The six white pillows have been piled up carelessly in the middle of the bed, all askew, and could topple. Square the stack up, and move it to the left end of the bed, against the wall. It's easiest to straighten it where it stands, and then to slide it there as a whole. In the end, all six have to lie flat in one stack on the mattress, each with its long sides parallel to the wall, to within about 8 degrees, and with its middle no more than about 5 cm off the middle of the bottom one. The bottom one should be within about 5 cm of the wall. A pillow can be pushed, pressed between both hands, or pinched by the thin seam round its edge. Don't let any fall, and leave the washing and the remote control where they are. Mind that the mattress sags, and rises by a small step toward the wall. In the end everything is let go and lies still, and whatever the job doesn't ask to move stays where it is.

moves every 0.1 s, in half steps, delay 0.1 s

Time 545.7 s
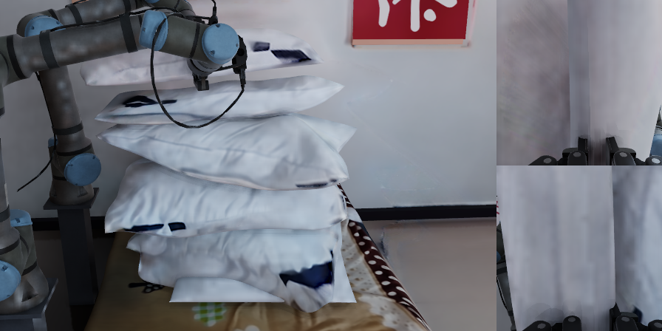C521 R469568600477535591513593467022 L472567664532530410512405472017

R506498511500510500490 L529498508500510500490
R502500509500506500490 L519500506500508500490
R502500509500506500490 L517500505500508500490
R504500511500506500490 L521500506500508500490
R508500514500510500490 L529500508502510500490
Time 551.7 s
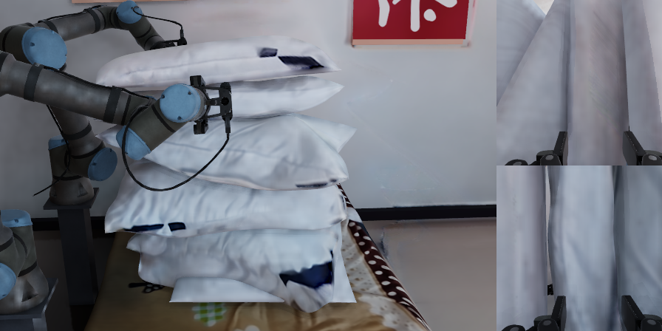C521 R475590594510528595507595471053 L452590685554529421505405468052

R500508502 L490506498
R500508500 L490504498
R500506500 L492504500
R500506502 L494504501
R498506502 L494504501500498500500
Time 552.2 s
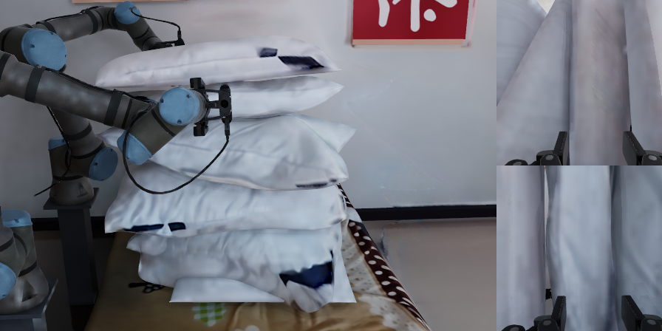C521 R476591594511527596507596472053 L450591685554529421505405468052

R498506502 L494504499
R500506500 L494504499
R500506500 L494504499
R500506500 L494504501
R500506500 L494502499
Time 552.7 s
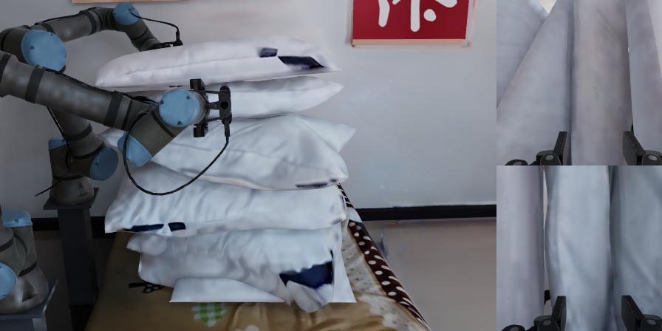C521 R475592594511527596507596472053 L449592685555529422505405468052

R500506500 L494502499
R500506500 L494502499
R500506502 L494504501
R500506502 L494504501
R500506500 L494504499
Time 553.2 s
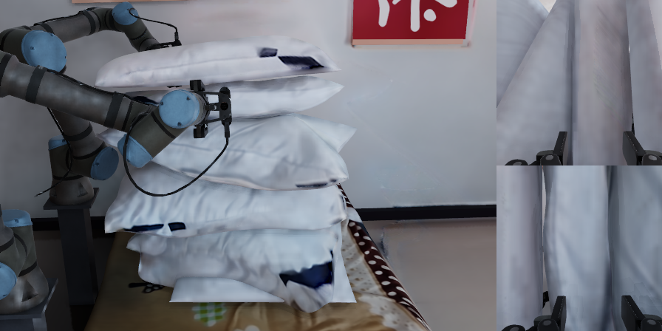C521 R475593595511527596507596472053 L448592685555529422505405468052

R500504500 L496502499
hold
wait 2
R496506509
R494510519
R491512525
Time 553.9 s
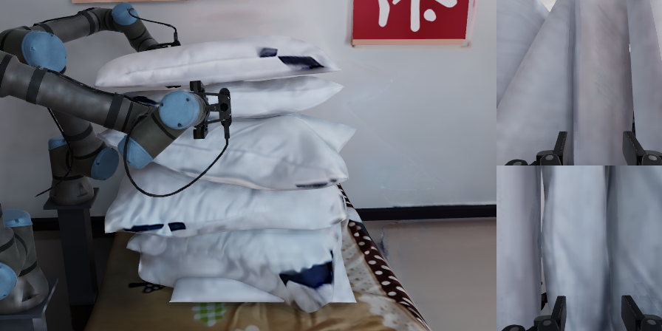C521 R475594596511527596507596472053 L448592685555529422506405468052

R495508517
R495504515
R497500518
R496502520
R497502518
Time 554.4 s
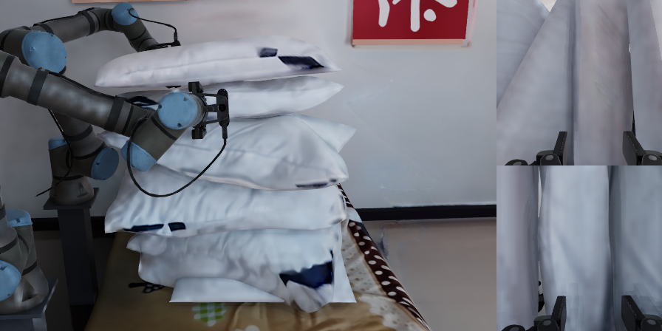C521 R474595600511527596507596472053 L448592685555529422506405468052

R497502516498502500500
R498500512
R498500510
R498500510
R498500512
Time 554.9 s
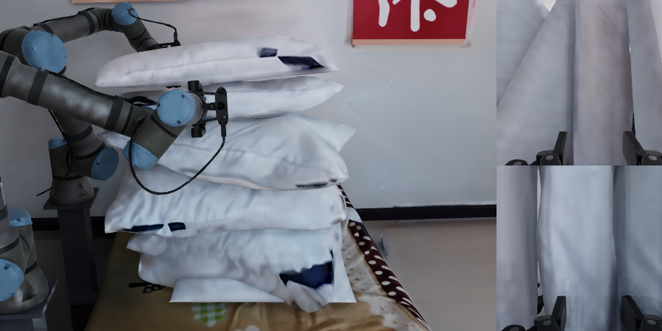C521 R473595603512528595507595471053 L448592685555529422506405468052

R498500512
R498502510
R498502508
R498502508
R498500508
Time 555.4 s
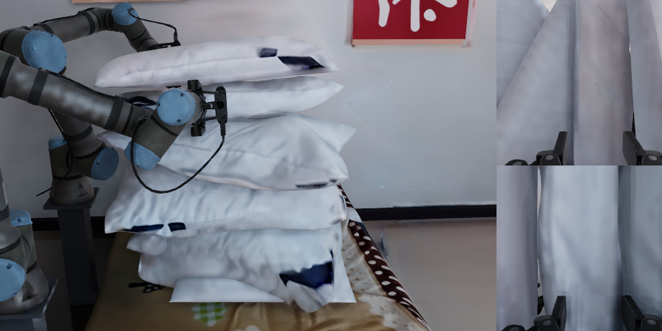C521 R473595605512528595507595471053 L448592685555529422506405468052

R498500508
R499500506
R499500506
hold
R499502504500500500460
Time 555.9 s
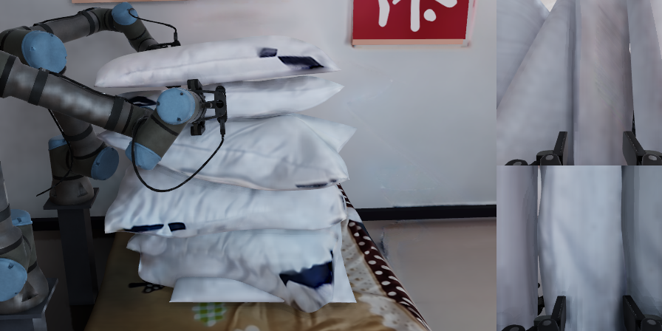C521 R473595606512528595507595471053 L448592685555529422506405468052

R499502504500500500460
R499502506500500500460
R499500506500500500466
R499500504500500500481
R500500502500500500483
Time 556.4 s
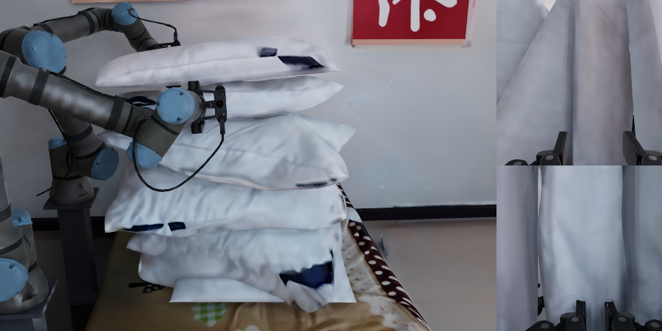C521 R473595607512528595507595471018 L448592685555529422506405468052

R500498500500500500483
R500498500500500500483
hold
R500496500
R500494500
R500494500
R500496500
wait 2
R499498496500508500490
R496498491500514500490
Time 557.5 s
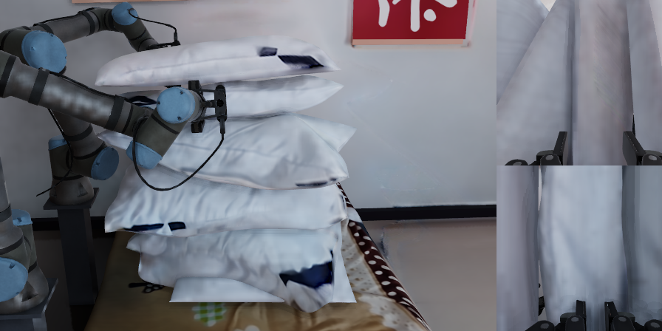C521 R473594607512528595507595471018 L448592685555529422506405468052

R494500491500514500490
R495502493500514500490
R497502493500514500490
R496502491500516502490
R496502491500514502490
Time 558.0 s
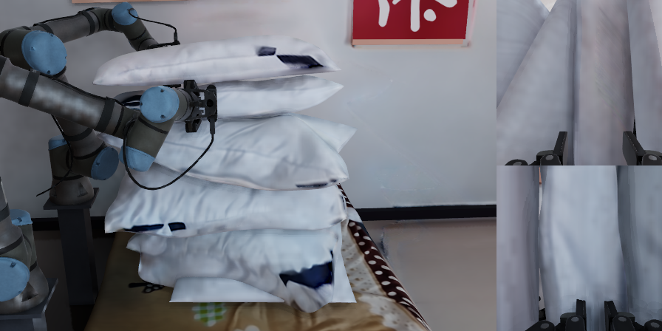C521 R472594606524528593504595470018 L448592685555529422506405468052

R495502493500514502490
R497502493500514500490
R499502496500510500490
R499502496500510500490
R497502495500510500490
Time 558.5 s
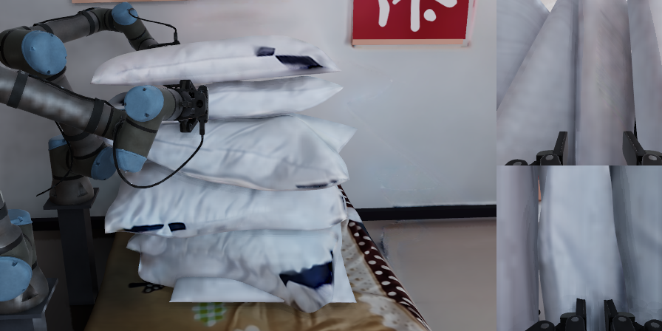C521 R471594604532528591501595470018 L448592685555529422506405468052

R495502493500514500490
R497504495500512500490
R499504496500514502490
R499504496500514502490
R497502493500516502490
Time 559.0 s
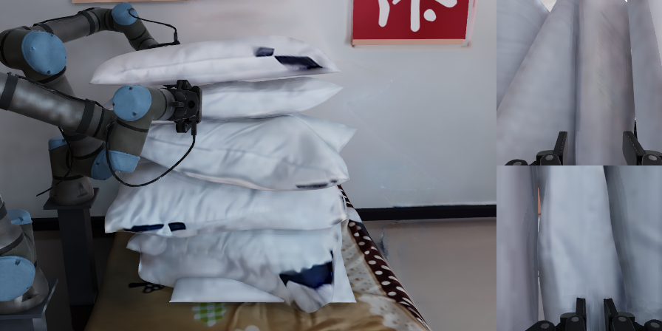C521 R471594603541528587498595470018 L448592685555529422506405468052

R497502493500516500490
R497504493500518500490
R499504496500514500490
R500504498500510500490
R500502498500506500490
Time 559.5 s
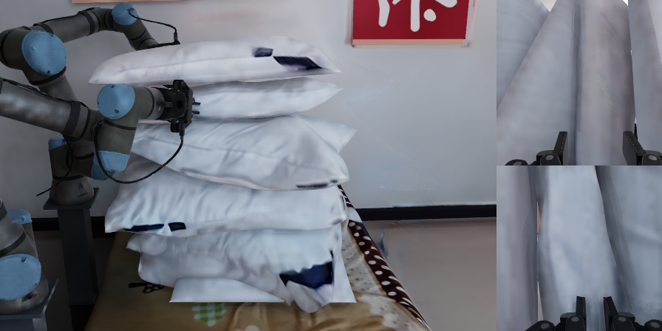C521 R470594602551528582495595471018 L448592685555529422506405468052

hold
hold
hold
hold
L513502498502500500460
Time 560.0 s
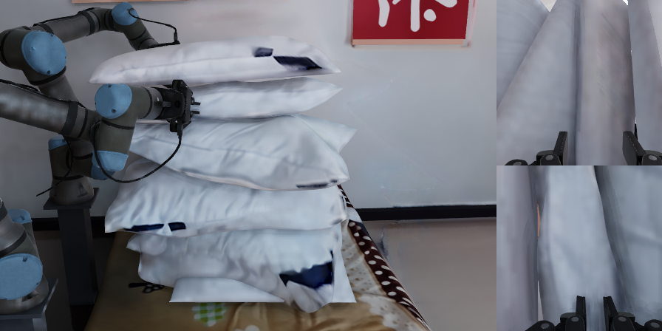C521 R470594602552528581494595471018 L448592685555529422506405468052

L523504496502502500460
L534506494502504500460
L532506494500506502463
L534504494502506502478
L527502495502506502489
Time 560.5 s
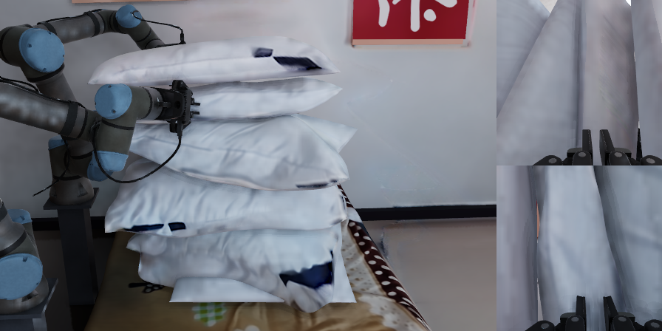C521 R470594602552528581494595471018 L454594684553531421506406467000

L529502496
L529504496500506500500
L534504494500506500500
L534504494502506502500
L532504494502506502500
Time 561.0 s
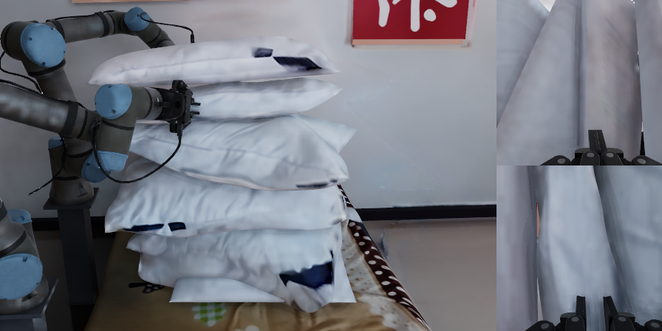C521 R470594602552528581494595471018 L461595683549532419505406466000

L527504495
L527504495500506500500
L529504496502504500500
L534504494502506502500
L534504494502506502500
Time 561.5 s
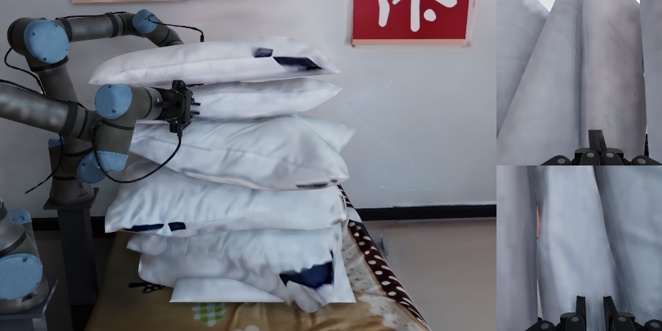C521 R470594602552528581494595471018 L466596682546533418505406465000

L534504492500506502500
L528504493
L528504493502504500500
L530504494502506500500
L532504492502508502500
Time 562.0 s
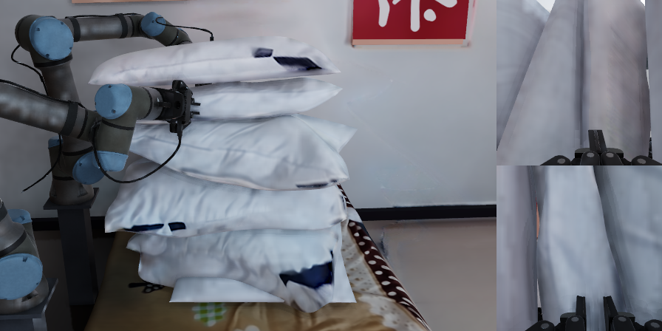C521 R470594602552528581494595471018 L474597681542535416504407464000

L532504492502506502500
L532504492502506502500
L528506491
L526506491500506502500
L527504489
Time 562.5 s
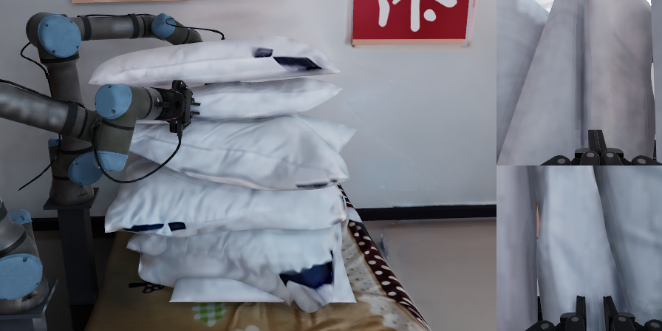C521 R470594602552528581494595471018 L480598679538536415504407463000

L533504488502506502500
L533506488502506500500
L533506488502506500500
L526506491502506500500
L527502489
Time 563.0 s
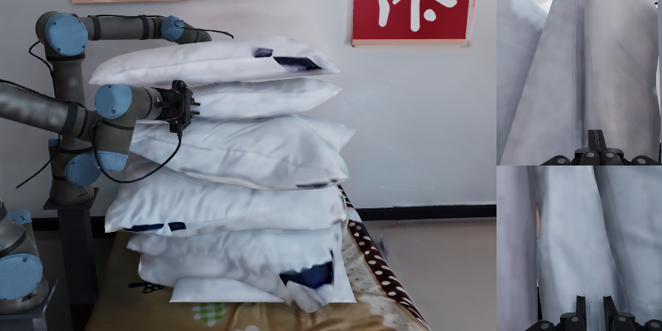C521 R470594602552528581494595471018 L487599677534537413503408462000

L527502487502506502500
L530504483502506502500
L531504486502506502500
L529506485502506502500
L527504487
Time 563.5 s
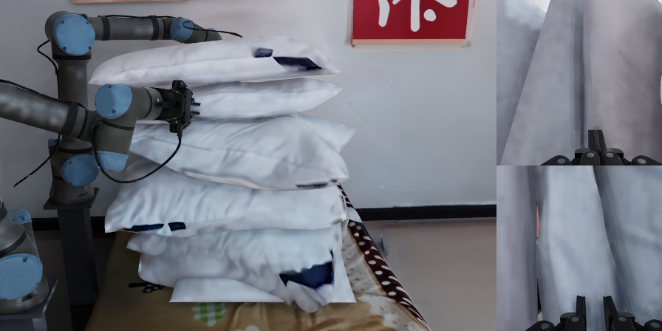C521 R470594602552528581494595471018 L493600674530538413503408461000

L525504485
L527502485
L530502483
L530502483
L530502481
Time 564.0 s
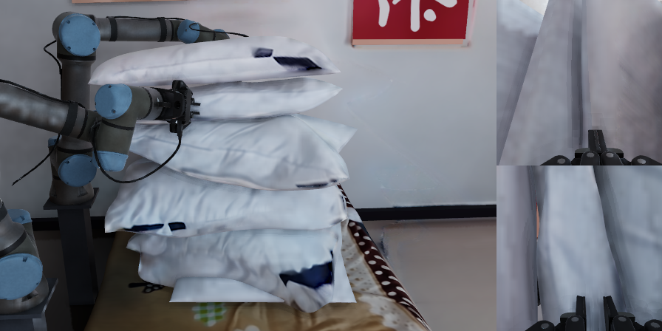C521 R470594602552528581494595471018 L499601671529539412503408460000

L525500485
L526500483
L526500483
L529500479
L528500481
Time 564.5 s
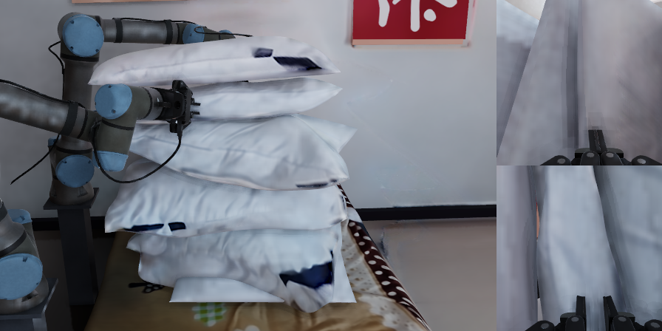C521 R470594602552528581494595471018 L505601667529539412503408460000

L529500479
L526500483
L524500482
R500500500 L524498480
R498500498 L527498477
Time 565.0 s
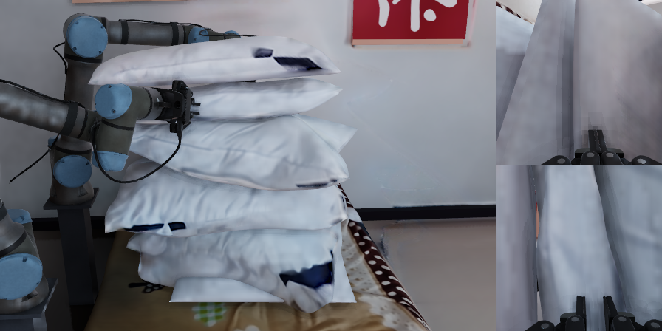C521 R470594602552528581494595471018 L511601664529539412503408460000

L529498475
L520500483
L518500483
R498498498 L518500481
L525498474
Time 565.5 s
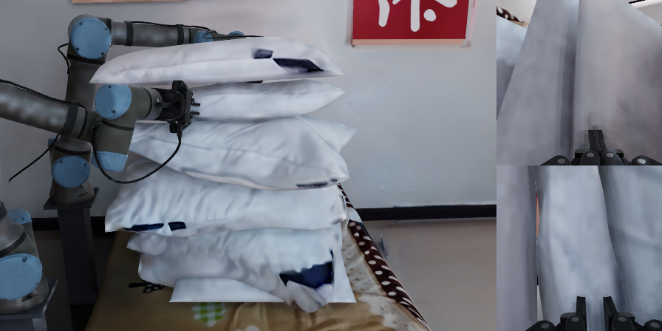C521 R470594602552528581494595471018 L516601660529539413503408460000

R498500498 L525498474
L518498483
R498500498 L518500481
L518500479
R499498496 L524500472
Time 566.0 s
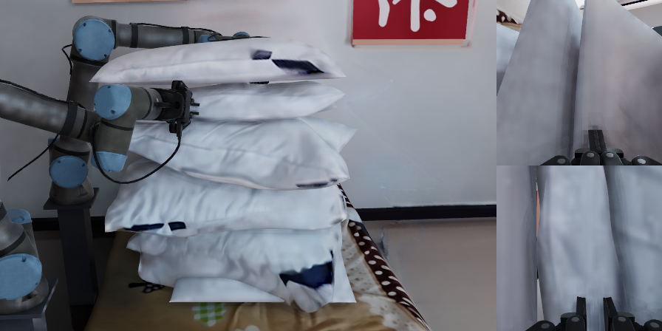C521 R470594601552528581494595471018 L520601656529539412503408460000

L521498474
L516498479
R498500498 L516498481
L514498480
L516498479
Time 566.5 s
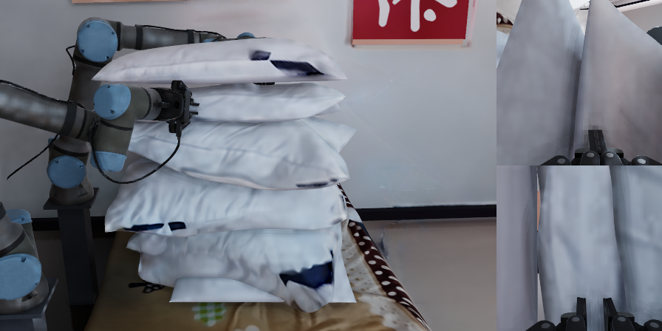C521 R470594601552528581494595471017 L524601651529539412503408460000

L514498480
L514500480
R500500498 L512500482
L509500485
R498500498 L509498487
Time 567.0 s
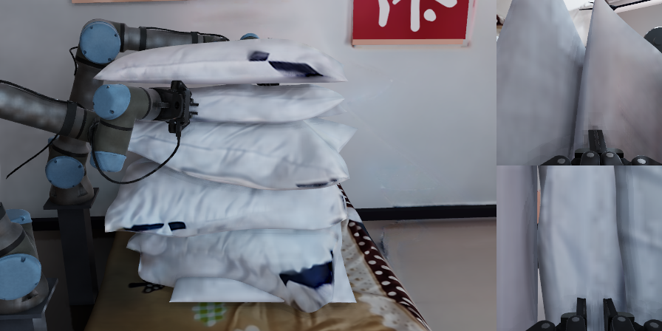C521 R470594600552528581494595471017 L527601648529539412503408460000

L509498487
L509498487
L507500487
L506500489
L506500489
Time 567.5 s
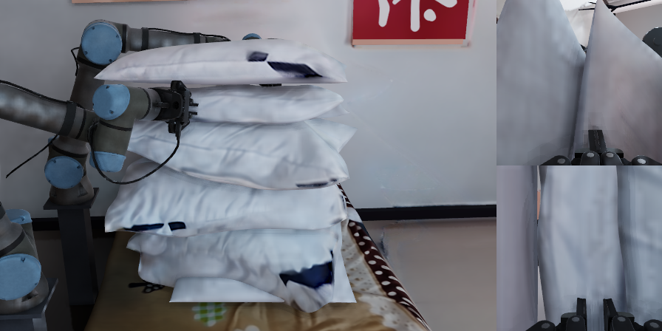C521 R469594600552528581494595471017 L529601646529539412503408461000

R500500498 L504500489
L504500491
L504500491
L503500493
L503498493
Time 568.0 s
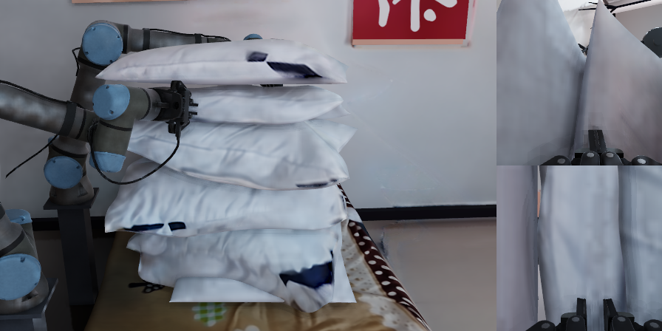C521 R469594600552528581494595471017 L529601644529539412503408461000

L503498493
L504500491
L504500491
L503500493
L503500493
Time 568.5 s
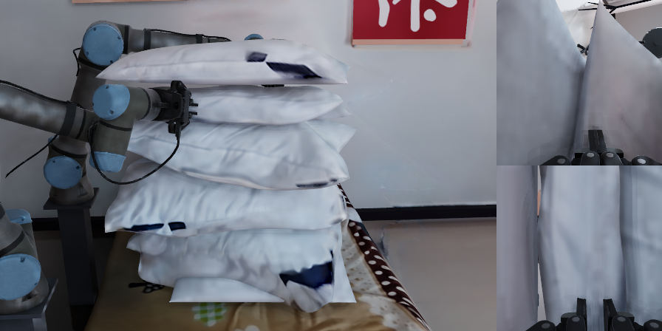C521 R469594600552528581494595471017 L530601644529539412503408460000

R500500500 L503500493
R500500498 L504500491
R498500498 L503500493
L501500494
hold
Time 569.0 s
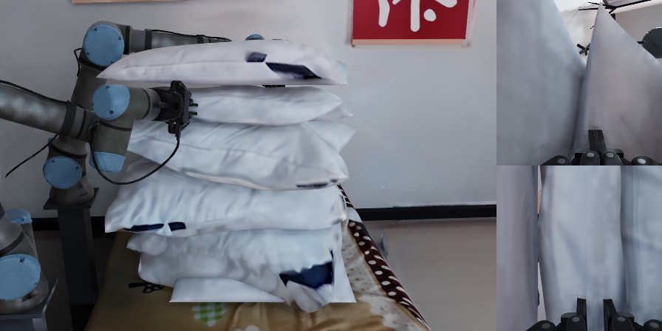C521 R469594600552528581494595471017 L531601643529539412503408461000

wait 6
R502502500 L500498510
R502504500 L500498522
R500504500 L499498535
L499498524
R500504500500500502531 L497496524
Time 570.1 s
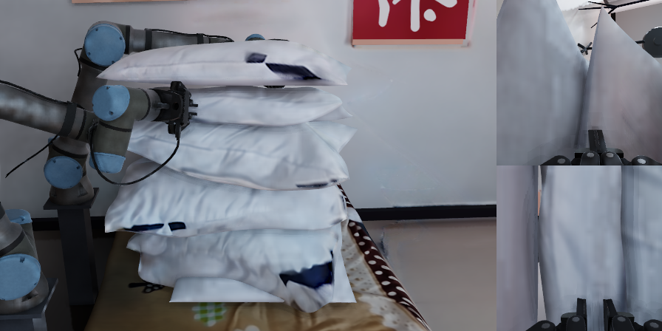C521 R469594600552528581494595471017 L531601646528539412503408460000

R500504500500500502531 L497494526
R500504500500500502531 L497496536
R500500500500500500520 L499496524
R498500489500500500506 L496496522500500498540
R494500476 L494496521500502498540
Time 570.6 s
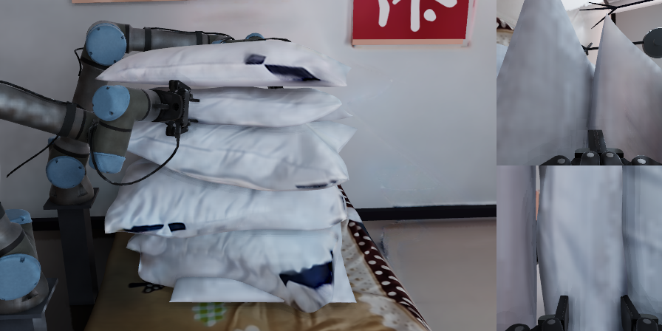C521 R469595600552528581494595471048 L530601651528539412503408460000

R490502467 L493498527500502500540
R490502469 L495500526498502500539
R490502469500500500505 L493506527500502500528
R492500468500500500505 L490510529500502500516
R490502467500500500505 L488512530502502502505
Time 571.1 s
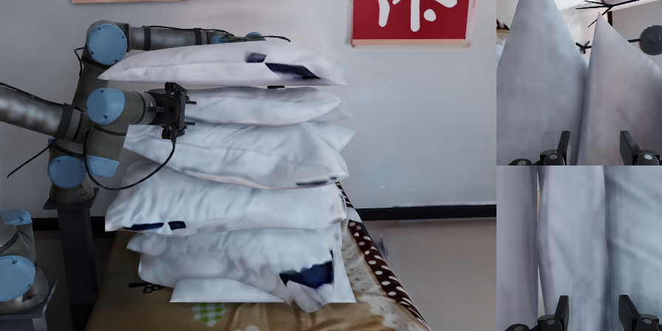C521 R467595594552528581493595471051 L529600655527538411501408461050

R492502470 L489510526
R490502469500498500500 L489506524500504500500
R492502468500498502500 L489506524498504498500
R490504467502496502500 L487506526498506498500
R492502470 L487508524
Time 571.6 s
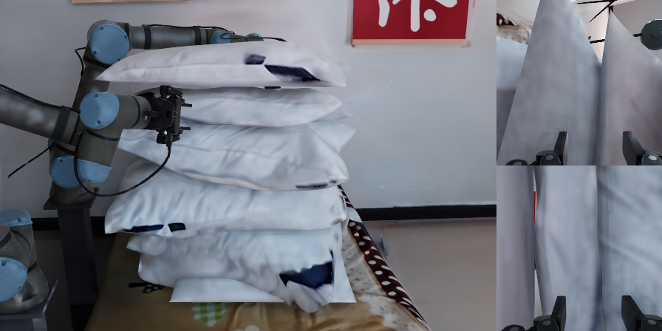C521 R465596586551529581493595471053 L526602661525538411500408461052

R498506471500496502500 L487506524500506500500
R501510472499496504500 L487508524498506498500
R506514471499494504500 L485506524498508498500
R505512473501496504500 L486510522
R510514478499494504500 L488508520500506500500
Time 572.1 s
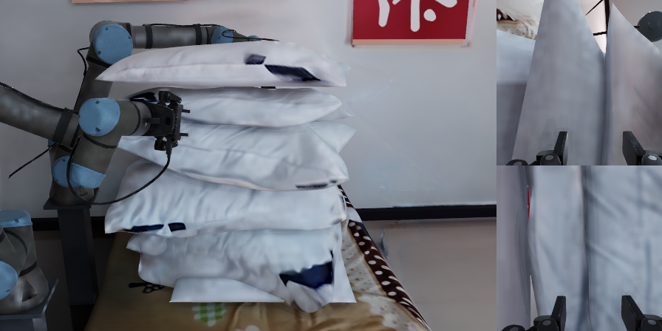C521 R465598580547530583492595471053 L523604665521536409498407462052

R514516480499494504500 L486510522500506500500
R518520481499492504500 L486510522498508498500
R518520483501494504500 L486510522
R519520485501494506500 L486510520498506498500
R521520488501494506500 L484512519
